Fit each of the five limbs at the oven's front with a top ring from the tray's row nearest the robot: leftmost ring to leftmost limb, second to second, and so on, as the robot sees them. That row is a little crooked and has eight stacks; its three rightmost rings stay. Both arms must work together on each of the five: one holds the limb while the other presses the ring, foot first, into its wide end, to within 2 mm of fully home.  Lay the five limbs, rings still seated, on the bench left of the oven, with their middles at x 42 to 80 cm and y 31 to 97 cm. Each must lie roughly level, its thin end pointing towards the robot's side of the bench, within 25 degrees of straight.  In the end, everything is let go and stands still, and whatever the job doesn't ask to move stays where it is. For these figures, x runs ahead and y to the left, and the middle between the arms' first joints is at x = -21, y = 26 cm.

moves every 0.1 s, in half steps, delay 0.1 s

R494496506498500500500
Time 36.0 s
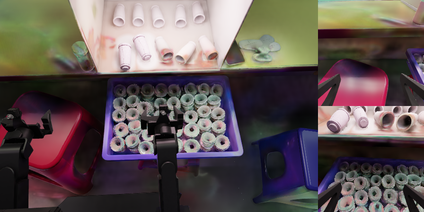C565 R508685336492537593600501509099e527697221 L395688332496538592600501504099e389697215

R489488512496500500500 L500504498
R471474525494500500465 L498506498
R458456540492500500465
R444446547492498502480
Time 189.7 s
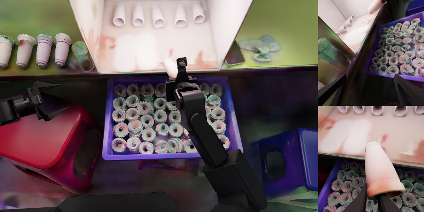C565 R516667352476563574597509524016e571663259 L429673338585529544528547416079e357676252

R445520445488474499490 L570520457514532501500
R447524445486476499490 L572516461516532499500
R443524445484474501490 L572514465516532501500
R440524449486474501490 L573508474518532501500
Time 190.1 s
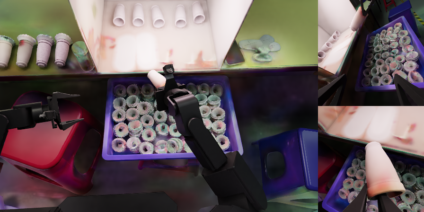C565 R505670343462569562591514539016e571664259 L443679330593526527508556417079e360676256

R438524451486474501490 L571508479518530501500
R432524451486474501490 L555510483510524500500
R430520453486472503490 L538514492506516500500
R430520455486472503490 L514512501502506502500
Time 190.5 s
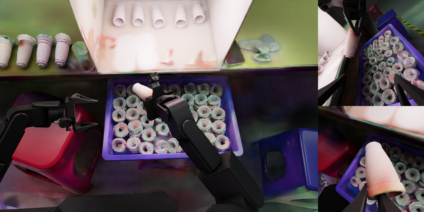C565 R493675334451574546582521553016e568665261 L454679327596524513494565424079e362673263

R436516463488476501490 L504508500
R438514467488476503490
R445514471490478504490e491492526
R461514478492484502490e499484524
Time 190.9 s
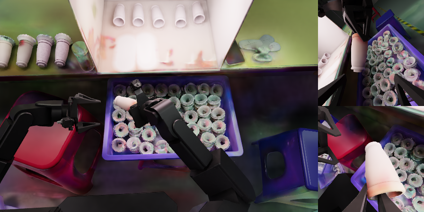C565 R479678327442576530571529564016e565667264 L455680327596524512493565424079e362673264

R475512485494488498490
R481512487494490498490
R483512487494492500490
R479508489496492500490
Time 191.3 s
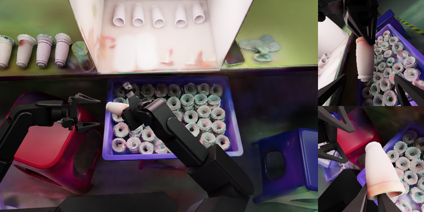C565 R475680325440576523566532568016e563665268 L455680328596524512493565424079e362673264

R483508489496494500490e503482516
R484506491498494500490e507478518
R500506496500496496490
R506510496498498496490
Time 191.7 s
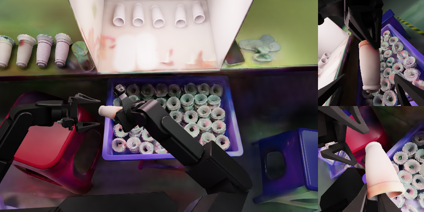C565 R470680323438576519563534570016e562664270 L455680328596524512493565424079e362673264

R500508494496496498490
R496508494
R500506498e508484508
R502504498e510484508
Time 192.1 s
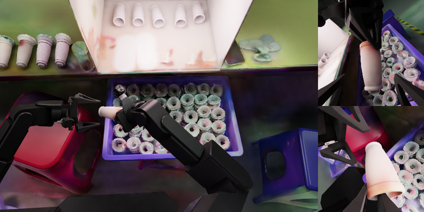C565 R469681322437576517561536571015e563664271 L455680328596524512493565424079e362673264

R508502498
R512504499
R510504498
R506504498
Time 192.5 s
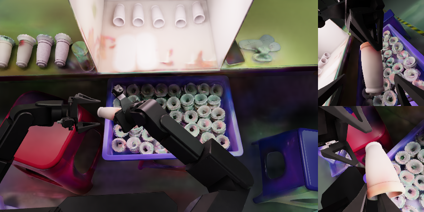C565 R470681322438576517561535571015e563663272 L455680328596524512493565424079e362673264

R502502498
hold
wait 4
L508502498500496502500
L516502497498490506500
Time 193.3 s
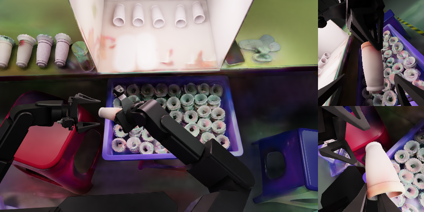C565 R470681322438577516561535571015e563662272 L455680328596526514493565424079e364674264

L540500494496482510500
L557500491495474512500
Re506488506 L566494493498480504500
Re508486506 L562496499500486502500
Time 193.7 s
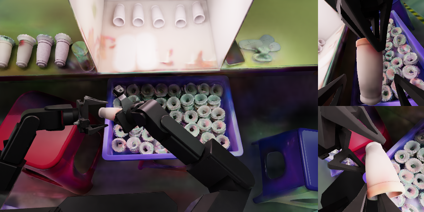C565 R470682322438577517562535571015e564662272 L465684328590537525499559420079e372680262

L534500508502490502500
L522496503
L504504502
hold
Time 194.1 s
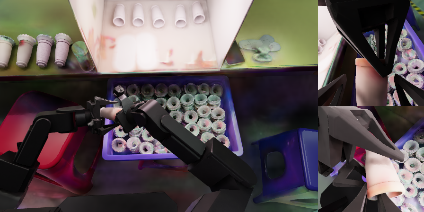C565 R470682322438577517562534571015e564661272 L470684329588537530502560420079e379683262

L500502498500500500460
L498502500500500500460
L498502500500500502460
L498500502500498500460
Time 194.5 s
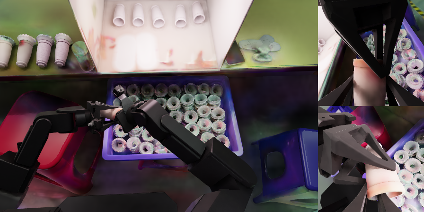C565 R470681322438577517562534571015e564661273 L470684329588537529501560420047e379683262

L500498500500500500460
L500500498500500500460
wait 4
R500500500500500500516
R500500500500500500516
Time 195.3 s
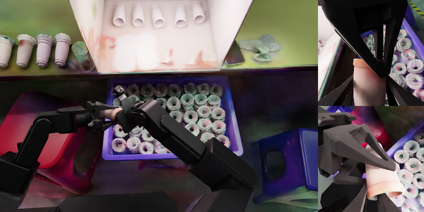C565 R470682322438577517562534571016e564661273 L470684329588537529501560420047e379683262

R500500500500500500514
hold
hold
hold
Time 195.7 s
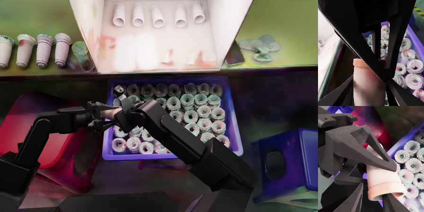C565 R470681322438577516561535571029e565660272 L470684328588537529501560420047e379683261

hold
R508494500
R514486499
R532470494500500496500 L494504502500498496490
R548458492502502492500 L490510502500496492490
R560466493505504484500 L476528499497492482490
R565484485503506480500e547444490 L464542498495488472490
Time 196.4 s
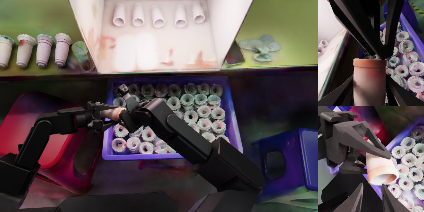C565 R478676320443581516564531570029e570655271 L471683329591527531509561421047e379685258

R563508483503506476500e545446488 L448562499491484472490
R567526479503504470500 L446566501491482470490
R557542479501506470500 L448560503494482468490
R553550475499506472500 L450562502492484468490
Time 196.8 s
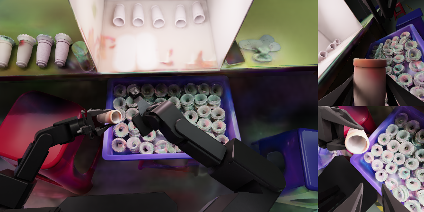C565 R491679318461589522573515567029e577647269 L463691328592503540532554422047e376689247

R551556474499504472500e520474491 L452560504491486474490
R551564472497506472500e516476495 L456558504491486476490
R551566476499506470500 L470538505495490484490
R543556486501506472500 L482530503492494492490
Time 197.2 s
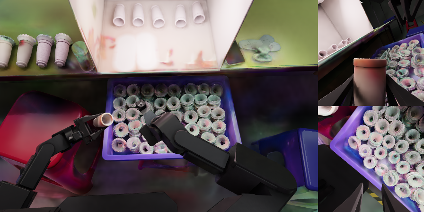C565 R502690315481595525577499564029e580644268 L456700329588489547547545424047e377691240

R541564482497506472500 L494510504496496496490
R543570482497506472500e496500508 L496502504
R543578480495508472500e491504512
R545574486498506468500
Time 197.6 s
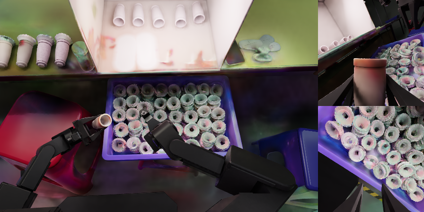C565 R509702311501597526578483561029e578644269 L455701329587488548548543424047e377691239

R540568498499508470500
R530568497499508474500
R514552493497504486500
R512548491495502488500e483506519
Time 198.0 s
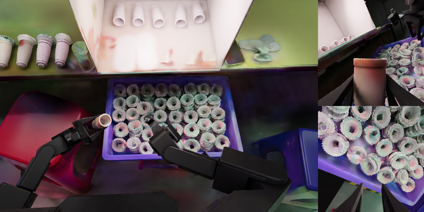C565 R516711313519594528576469556029e576646271 L455701329587488548549543424047e377691239

R518548493497504486500e483502521
R514542501499502486500
R508526510502502490500
R504518506500502494500
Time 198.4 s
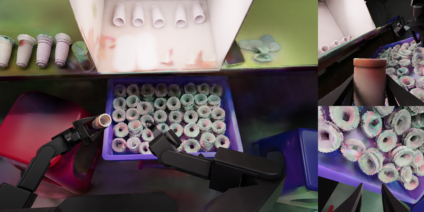C565 R520719311527593525575463555029e573647274 L455701329587487548549543424047e377691239

R504518504500500496500
R504518504e489494519
R504520502500500496500e487492521
R504516504
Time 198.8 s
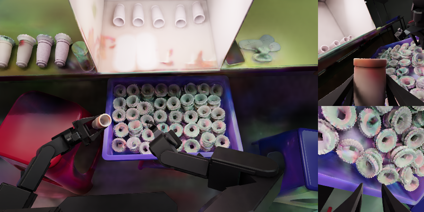C565 R521722311530592525574461555029e572647275 L455701329587487548549542424047e377691239

R500518506500502496500
R502518504
R498514500
R500510498e494498508
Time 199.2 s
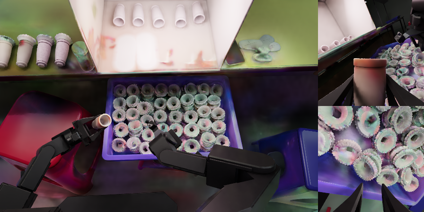C565 R522723312531592525574460554029e571647277 L455701329587487548549542424047e377691239

R498508496e496496508
R498504500
R496502504
R496502502
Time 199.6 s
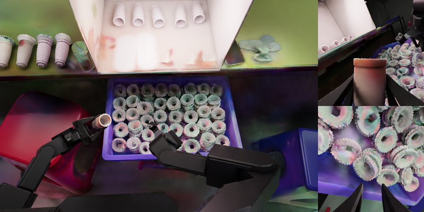C565 R522724312531592525574460554029e571647278 L455701329587487548549542424047e377691239

R496502502
hold
hold
hold
